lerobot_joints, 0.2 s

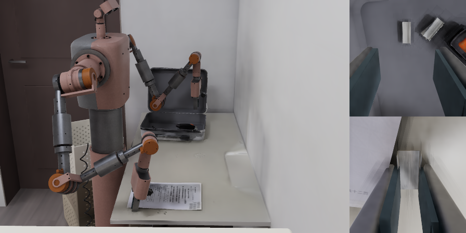R joints 102 -58 -93 -110 36 129 -5, 225 -456 15, -20 -7 -98, 34 -94 0, 11. L joints -114 -93 97 -118 0 142 -3, 412 417 143, 1 0 -100, -8 -100 0, 33. Camera 518 -1776 879, -10 93 -34, 99 10 0
{"right_j1.pos": 102.3, "right_j2.pos": -57.7, "right_j3.pos": -93.5, "right_j4.pos": -110.0, "right_j5.pos": 35.8, "right_j6.pos": 129.0, "right_j7.pos": -5.4, "right_grip.pos": 14, "left_j1.pos": -113.9, "left_j2.pos": -92.7, "left_j3.pos": 96.7, "left_j4.pos": -118.0, "left_j5.pos": -0.4, "left_j6.pos": 141.6, "left_j7.pos": -2.8, "left_grip.pos": 43}

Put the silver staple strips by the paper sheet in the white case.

{"right_j1.pos": 104.2, "right_j2.pos": -57.9, "right_j3.pos": -92.5, "right_j4.pos": -111.7, "right_j5.pos": 36.9, "right_j6.pos": 132.8, "right_j7.pos": -4.8, "right_grip.pos": 0, "left_j1.pos": -113.9, "left_j2.pos": -92.5, "left_j3.pos": 96.4, "left_j4.pos": -117.8, "left_j5.pos": -0.5, "left_j6.pos": 141.5, "left_j7.pos": -2.7, "left_grip.pos": 43}
